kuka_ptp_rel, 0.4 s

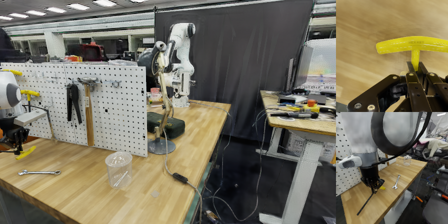R joints 17 38 27 -118 -29 150 -58, 404 419 42, -2 3 -100, -86 -51 0, 10. Camera 170 -492 444, 82 49 -30, 52 -86 1

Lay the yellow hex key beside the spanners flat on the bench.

PTP_REL {A1 0.32, A2 0.91, A3 -0.46, A4 0.40, A5 -0.59, A6 0.50, A7 0.35}
GRIP(0.1)
